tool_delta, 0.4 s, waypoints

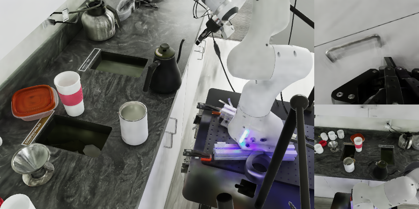R 225 910 1403, -51 85 9, -48 -20 -86, 0. Camera 830, 0 70 71, 100 0 0

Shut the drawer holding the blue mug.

R489499519500496497501
